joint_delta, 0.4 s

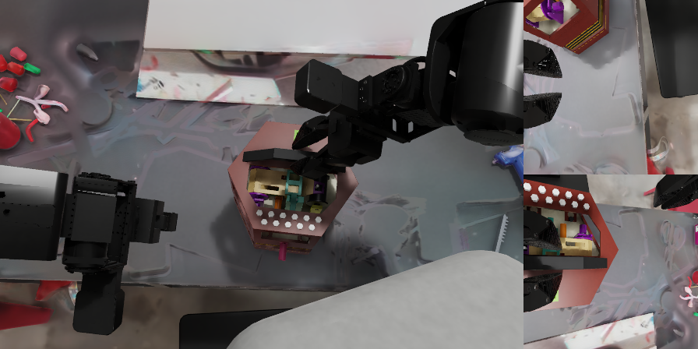R joints -94 -44 97 -117 -75 51 13, 397 -12 250, 7 50 -86, 99 -16 -1, 30. L joints -107 74 -122 -136 -37 -28 -63, 310 214 224, 20 -5 -98, 17 99 -1, 18. Camera 151 56 914, 31 -2 -95, -5 -100 0

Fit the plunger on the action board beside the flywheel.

R471471490477487517519501 L500500500500500500500499
